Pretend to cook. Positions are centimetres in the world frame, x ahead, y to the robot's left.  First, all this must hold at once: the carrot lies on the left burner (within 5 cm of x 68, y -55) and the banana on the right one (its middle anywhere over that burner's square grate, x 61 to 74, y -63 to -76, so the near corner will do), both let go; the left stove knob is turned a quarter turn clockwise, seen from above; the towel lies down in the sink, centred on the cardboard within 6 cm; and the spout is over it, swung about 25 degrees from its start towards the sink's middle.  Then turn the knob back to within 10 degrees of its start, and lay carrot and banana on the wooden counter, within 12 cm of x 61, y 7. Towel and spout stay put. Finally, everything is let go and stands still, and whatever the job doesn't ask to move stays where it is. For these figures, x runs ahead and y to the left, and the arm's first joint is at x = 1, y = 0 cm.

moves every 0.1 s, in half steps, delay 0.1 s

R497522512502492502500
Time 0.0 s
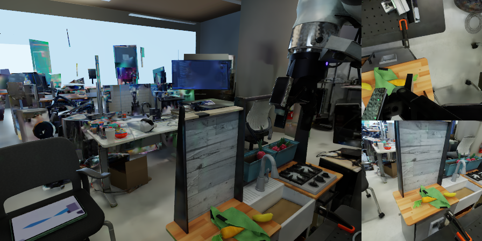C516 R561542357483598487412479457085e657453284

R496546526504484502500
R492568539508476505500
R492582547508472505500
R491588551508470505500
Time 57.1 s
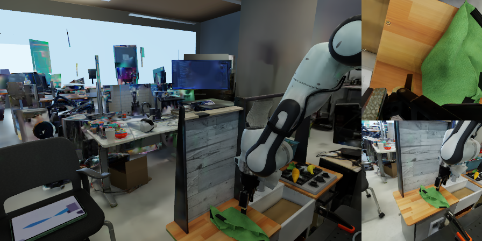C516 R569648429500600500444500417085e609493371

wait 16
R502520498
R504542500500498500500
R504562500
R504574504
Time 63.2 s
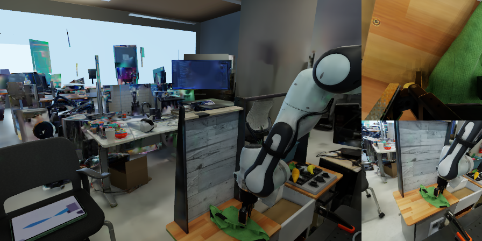C516 R569666430500600501445500417064e606508376

R505508494498500500460
R505510494498500500460
R505510492498500500460
R505510492498500500460
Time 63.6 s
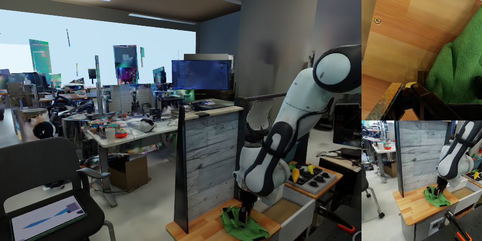C516 R568666431499600501445500417059e606508376

R505512492498500500460
R507514491498500498460
R509518487496500498460
R511520487496500498460
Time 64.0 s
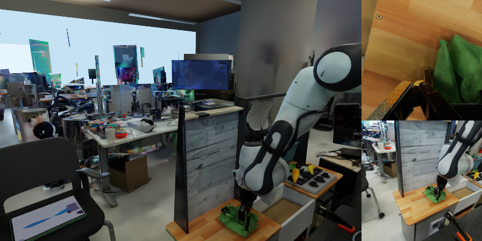C516 R568665431499600501445501416040e606507376

R513520489496500498463
R513520489496500498464
R513520489496500498464
R513520489
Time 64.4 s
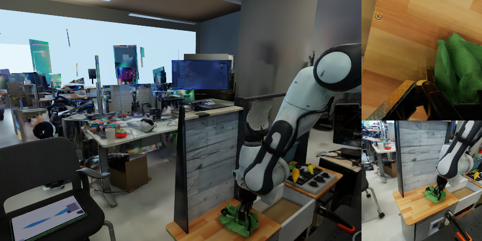C516 R568665431499600501445501416037e606507376

R511520489
R511520489
R511520489
R511520489
R511522489
R511522489
R511524489
R500500500500500500490
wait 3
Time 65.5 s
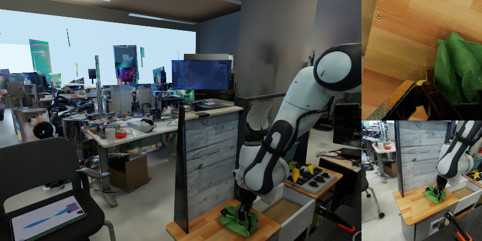C516 R567664431499600501445501416037e606507376

R502504498
R502504498
R502502498
R500502498
R502502498
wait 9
R502478500500492500490
R504452502500482500490
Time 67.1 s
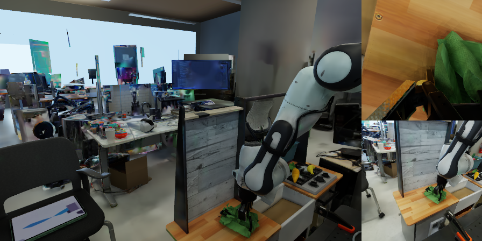C516 R568664431499600501445501416037e606507376

R510426503500474500490
R512402503500470500490
R516388503498466502490
R518382500498466502490
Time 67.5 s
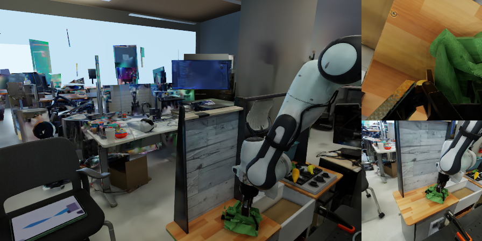C516 R570658432500600502456501410037e609502375

R524384498498464502490
R530386497500464502490
R535392495500464502490
R541396494500464502490
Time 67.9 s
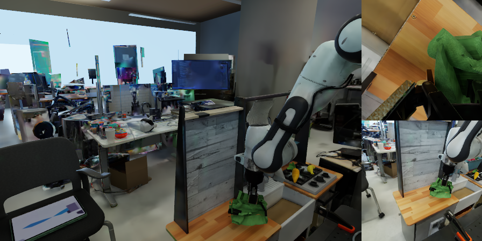C516 R573646433500600501471501404037e615492373

R547400492500464502490
R551404494500464502490
R553408495502466502490
R553414495502468502490
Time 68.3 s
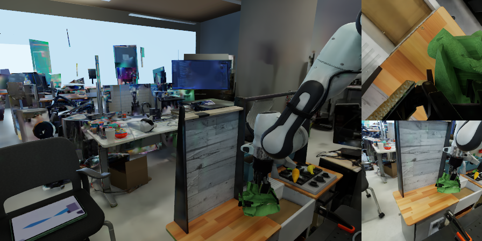C516 R582633433499600500491500400037e624482369

R535434495502478502490
R514452495502486500490
R498468496502492500490
R488478497
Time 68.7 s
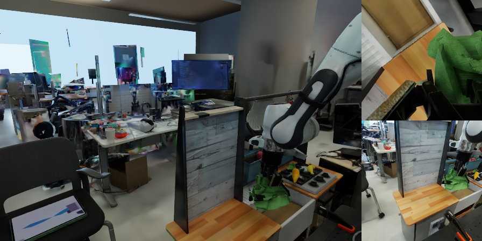C516 R589626432499600500501500400037e630476366

R488480501
R490480505
R493480505
R497484506
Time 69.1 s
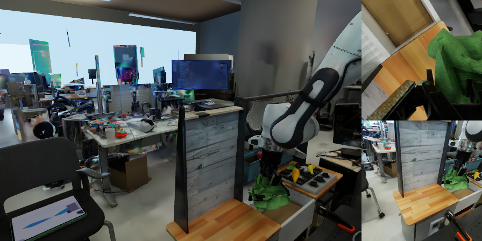C516 R588625432499600500503500400037e630475365

R500492502
R502498500
hold
R500504498
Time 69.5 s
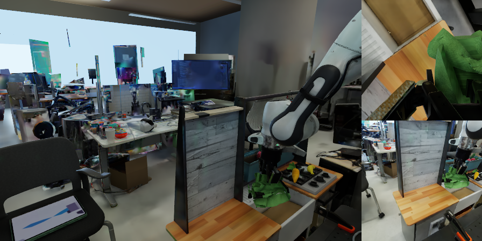C516 R588623432499600501503501400037e630474364

hold
hold
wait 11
R521502516502496502490
R544502530502492504490
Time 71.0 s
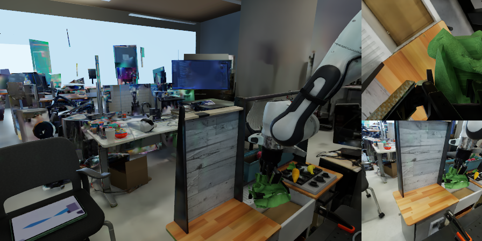C516 R588623432499600500504500400036e631474364

R564500544504488504490
R575500555503488506490
R577502559503486508490
R573502559503484508490
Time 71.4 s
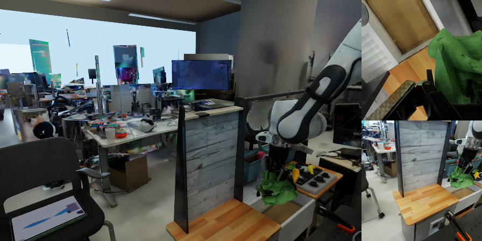C516 R598623437498600501509501400036e636474365

R569504558505484508490
R565506558505484508490
R563506558505482510490
R561506560505482510490
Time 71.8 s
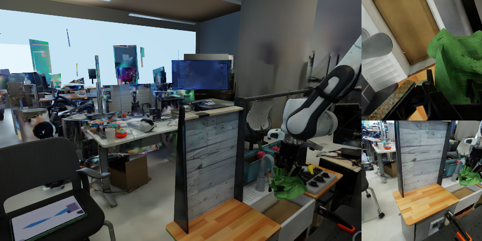C516 R610622444496600503516503401036e643475366

R563508562503482512490
R563508564501484514490
R563510564499486516490
R561510564496488520490
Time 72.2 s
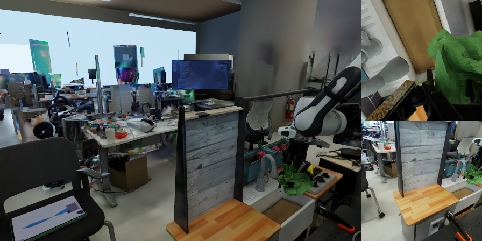C516 R621622452492600505525507403036e652478368

R556514565494488524490
R552516567494486526490
R544532568496484528490
R534546569496484528490
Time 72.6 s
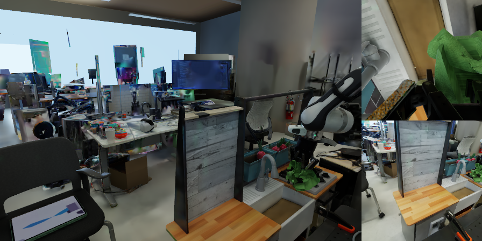C516 R635623461483599503532508406036e663485370

R513570561496490522490
R495586556496494518490
R474598546497498512490
R462600539497498510490
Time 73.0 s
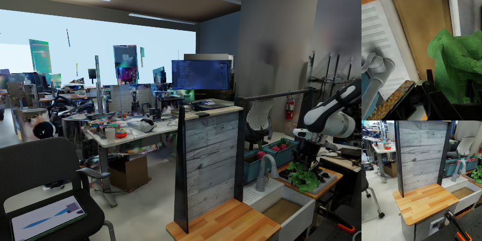C516 R640631468475597501536510407036e670497374

R463602533
R467602531
R475602530
R481600530
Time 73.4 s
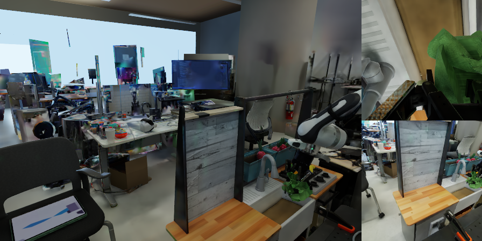C516 R635645470472596499536510407036e669509379

R485598529
R487598529
R488596525
R490590523
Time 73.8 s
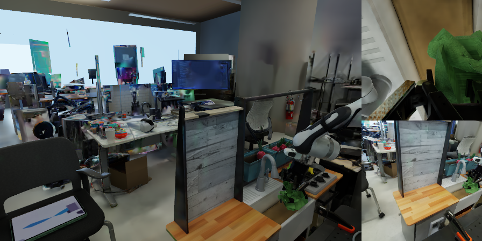C516 R633658471471596498536509407036e667521383

R492572521
R494564520
R496556520
R496550518
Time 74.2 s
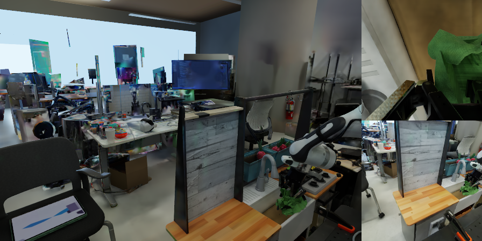C516 R631667472470596499536510407036e665529384

R497544516
R497540514
R499530514503498494490
R499528514503498494490
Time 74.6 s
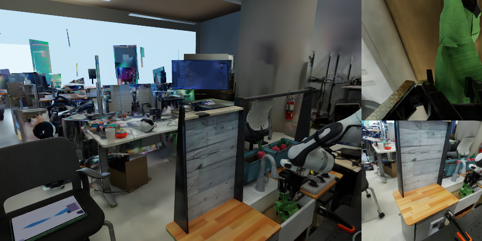C516 R631672473470595499536510407036e663534384

R499528512503498494490
R499530510
R499528510
R501524510
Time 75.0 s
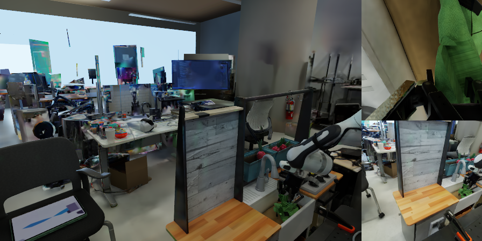C516 R630674473471596499536510407036e662536384

R501518510
R501514510
R501512508
R499510508502498496528
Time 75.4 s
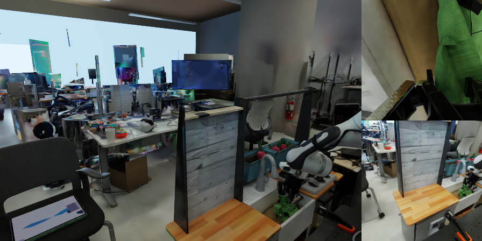C516 R630676473471596499535510407036e661538384

R499510506502498496528
R498508504502498498528
R500504504500500500520
R502502502500500500511
